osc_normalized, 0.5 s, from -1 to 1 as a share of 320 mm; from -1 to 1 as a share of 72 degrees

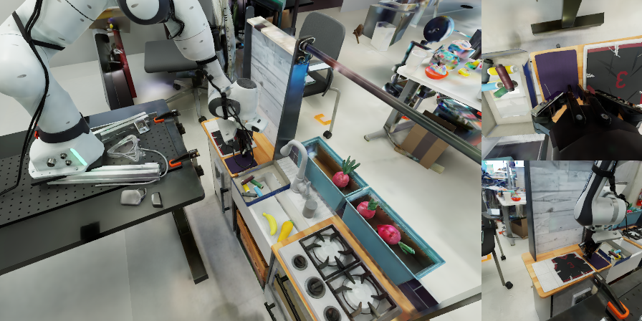R 573 -44 17, -2 1 -100, 7 100 1, 17. Camera 272 -754 811, 25 63 -74, 93 -38 0

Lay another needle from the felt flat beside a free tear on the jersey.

[-0.003, 0.001, 0.017, 0.005, 0.002, -0.002, 0.99]
